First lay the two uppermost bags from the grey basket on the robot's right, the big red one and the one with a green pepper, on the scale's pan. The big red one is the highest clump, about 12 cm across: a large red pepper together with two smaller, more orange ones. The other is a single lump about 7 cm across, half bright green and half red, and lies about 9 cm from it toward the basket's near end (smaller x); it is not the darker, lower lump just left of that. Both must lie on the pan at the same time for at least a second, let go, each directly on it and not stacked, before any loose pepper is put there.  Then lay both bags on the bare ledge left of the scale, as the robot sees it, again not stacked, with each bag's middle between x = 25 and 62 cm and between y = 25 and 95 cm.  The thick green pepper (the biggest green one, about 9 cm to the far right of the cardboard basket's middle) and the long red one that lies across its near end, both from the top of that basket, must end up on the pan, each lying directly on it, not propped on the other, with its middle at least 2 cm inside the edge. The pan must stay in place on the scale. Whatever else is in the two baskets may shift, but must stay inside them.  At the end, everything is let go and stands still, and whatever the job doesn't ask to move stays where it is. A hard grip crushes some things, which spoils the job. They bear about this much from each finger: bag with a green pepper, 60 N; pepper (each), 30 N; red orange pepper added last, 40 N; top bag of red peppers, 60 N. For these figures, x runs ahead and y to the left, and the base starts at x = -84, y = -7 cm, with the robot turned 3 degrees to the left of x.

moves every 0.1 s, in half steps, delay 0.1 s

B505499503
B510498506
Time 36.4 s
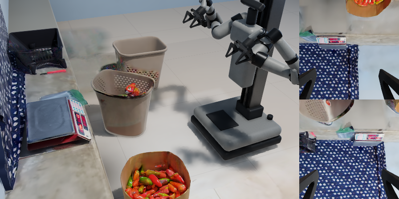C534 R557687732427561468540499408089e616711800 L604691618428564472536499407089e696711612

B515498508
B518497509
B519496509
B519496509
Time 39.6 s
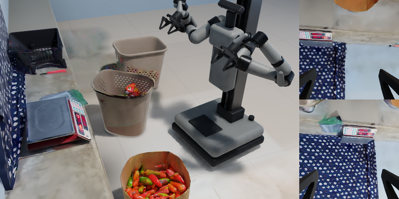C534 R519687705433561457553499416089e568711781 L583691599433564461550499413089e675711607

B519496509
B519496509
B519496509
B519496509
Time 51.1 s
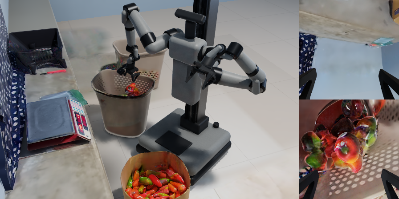C534 R462786730488599510430484570089e470656705 L549691555448564443573499432089e635711590

hold
R501514504
R504526507
R506552510
R505572512499502501500
R502588509
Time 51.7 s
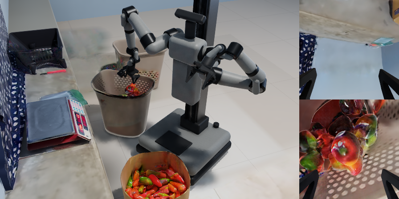C534 R462793733488599512430483570089e468662708 L549691555448564443573499432089e635711590

R500592506
R497572503
R504552504
R505534506
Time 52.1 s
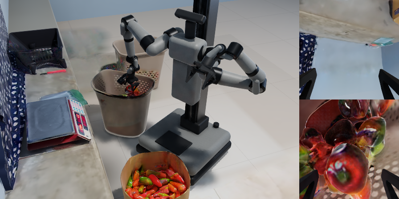C534 R461808733487599510431484570089e466677713 L549691555448564443573499432089e635711590

R501526504
R503514503501500499494
R503506503501500499494
R499500501500500500488
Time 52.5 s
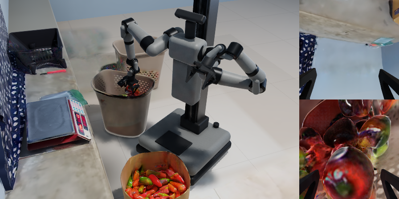C534 R461812734488599510431484570085e466681714 L549691555448564443573499432089e635711590

R499500501500500500488
R499500501500500500488
R499500501500500500488
R499500501500500500488
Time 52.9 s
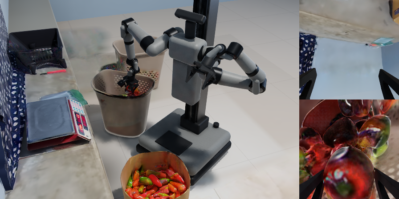C534 R461812734488599510431484570066e466681714 L549691555448564443573499432089e635711590

R499500501500500500488
R499500501500500500488
R500500500500500500488
R500500500500500500494
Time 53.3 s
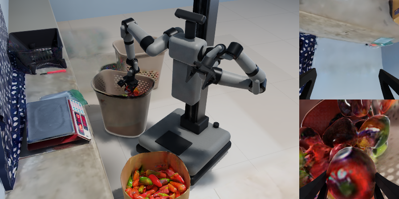C534 R461812734487599511431484570057e466681714 L549691555448564443573499432089e635711590

R500500500500500500494
R500500500500500500494
R500500500500500500504
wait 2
R500486500
R500470500
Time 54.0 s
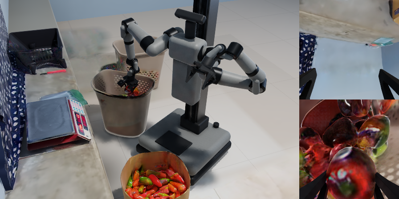C534 R461812734487599511431484570057e466680714 L549691555448564443573499432089e635711590

R501438501
R496414501
R487410488500492503500
R480416475501482504500
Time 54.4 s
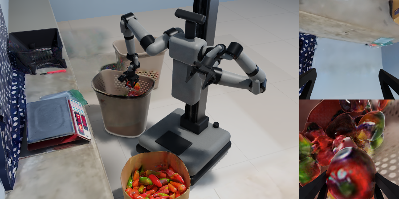C534 R462801734489599511431484570057e466670711 L549691555448564443573499432089e635711590

R479426443501464504500
R475430426504452504500
R466436416505448506500
R456438411508446509500e513438457
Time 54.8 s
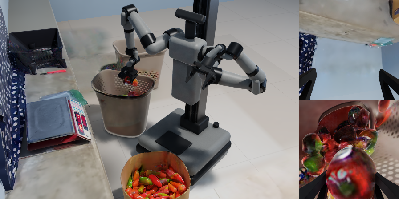C534 R459787722485599508415483550057e469656704 L549691555448564443573499432089e635711590

R456442411511444509500e515444460
R459444411509444508500
R456446416511448509500
R453450416511452509500
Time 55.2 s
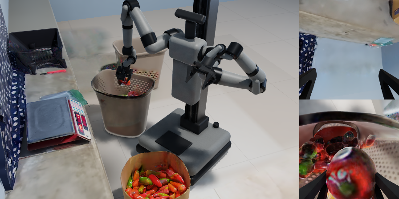C534 R450776702477597506404476512057e472646698 L549691555448564443573499432089e635711590

R462458432511460506500e531476532
R469466444508466503500e542494578
R458462422505462506500
R444454397506452510500
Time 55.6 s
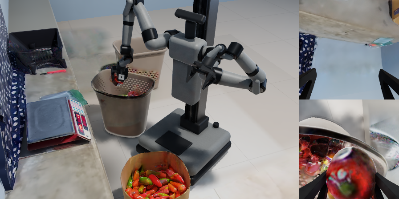C534 R443768690472596507405474481057e477642703 L549691555448564443573499432089e635711590

R435448389508448512500
R437448385509448511500
R431446391513448512500
R429446389513448512500
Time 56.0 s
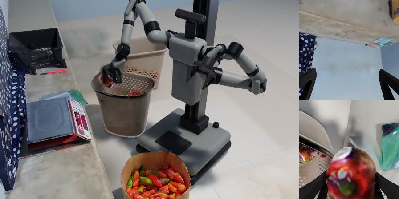C534 R431759670464593504420472446057e479647713 L549691555448564443573499432089e635711590

R427448396516446512500
R436460402518446508500
R430464408519450510500
R427464407521450511500
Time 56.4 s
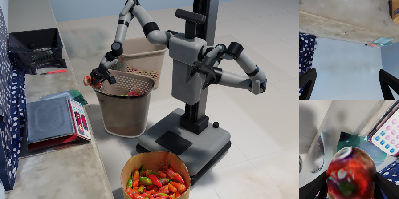C534 R415748648455589500449475418057e472653712 L549691555448564443573499432089e635711590

R427470407521450511500
R428474412522452510500
R436482424518460508500
R446490433515466508500
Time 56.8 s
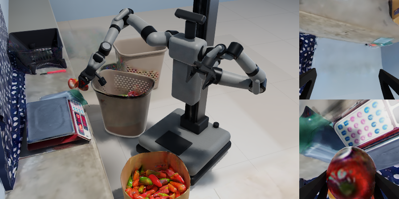C534 R399739630447585497483486402057e463669709 L549691555448564443573499432089e635711590

R450494437514468507500
R452494436512468505500e477608440
R444484427512466508500e477570416
R436470418513464515500
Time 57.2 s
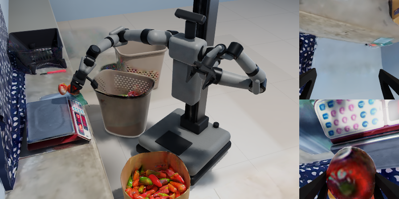C534 R387741620445584496507499400057e457693701 L549691555448564443573499432089e635711590

R436476418510464515500
R444490418512464511500
R457506436511472509500
R468510445507478508500
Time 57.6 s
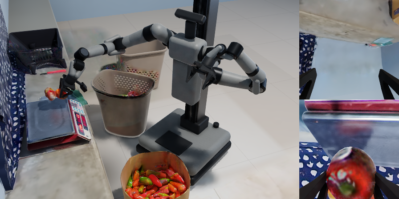C534 R374741609440580493528512405057e454698682 L549691555448564443573499432089e635711590

R484526464504484505500
R492540478503492503500
R500536484
R501528492
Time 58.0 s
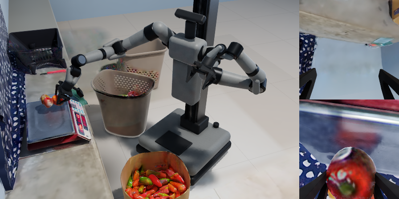C534 R370748604439579490536516408057e454699672 L549691555448564443573499432089e635711590

R498508494
R500500494
R502500493
R500500494
